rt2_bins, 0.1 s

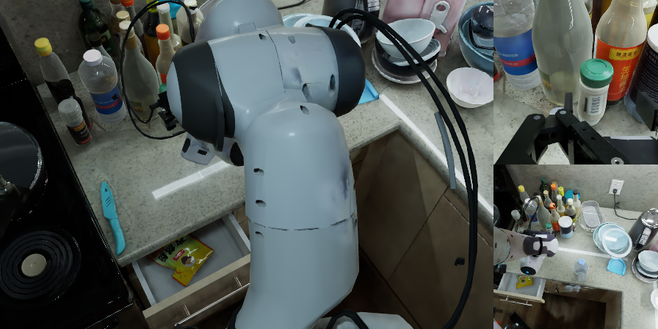R 668 242 114, 74 48 -47, 54 -84 0, 68. Camera -118 73 1030, 55 0 -83, 1 -100 0

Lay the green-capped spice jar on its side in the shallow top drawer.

0 131 130 126 128 128 128 61
